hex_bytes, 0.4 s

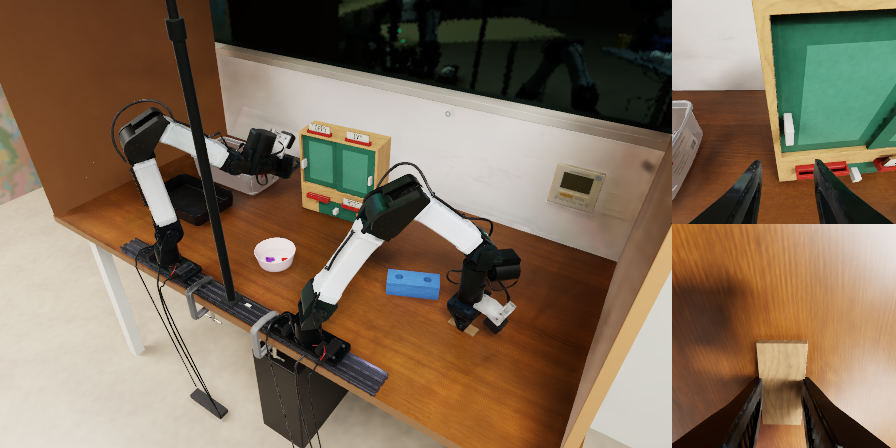R 317 888 835, 1 100 -1, -68 0 -74, 29. L -141 692 1324, 50 38 78, 84 2 -55, 37. Camera 901, 0 57 82, 100 1 0

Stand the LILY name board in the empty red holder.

7F67E97E58077E0800FFF8A17EA5E25BE82A92D70B
